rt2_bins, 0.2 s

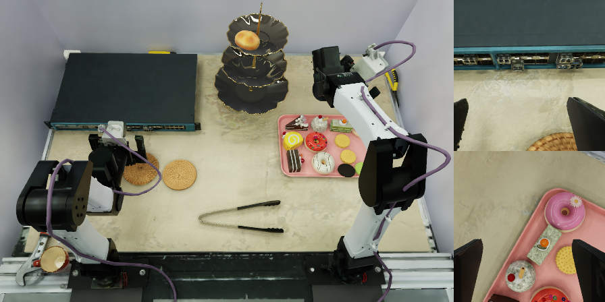R 446 -353 169, 44 -74 -51, -88 -48 -6, 81. L 369 299 53, 97 -2 -23, -2 -100 -3, 88. Camera -147 16 954, 47 -2 -88, -2 -100 1

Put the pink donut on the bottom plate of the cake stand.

0 126 112 116 131 131 114 18 128 128 128 128 128 128 0
